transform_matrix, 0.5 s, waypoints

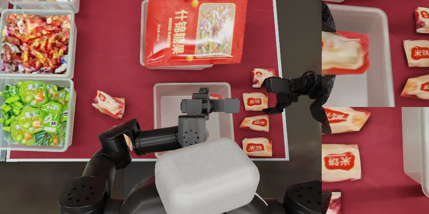R 368 -350 74, 0 31 -95, 100 0 0, 90. L 343 -116 111, 21 -31 -93, -98 0 -22, 67. Camera 151 67 1124, 17 0 -99, 0 -100 0
right matrix: 0.002 1.000 0.005 0.368 0.952 -0.003 0.308 -0.350 0.308 0.004 -0.952 0.074; gripper: 0.090
left matrix: -0.069 -0.976 0.206 0.343 -0.951 0.002 -0.308 -0.116 0.301 -0.217 -0.929 0.111; gripper: 0.067

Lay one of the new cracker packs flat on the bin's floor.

right matrix: -0.005 1.000 0.001 0.368 0.952 0.004 0.307 -0.350 0.307 0.003 -0.952 0.073
left matrix: -0.061 -0.980 0.188 0.350 -0.949 -0.001 -0.314 -0.122 0.309 -0.197 -0.931 0.021; gripper: 0.063
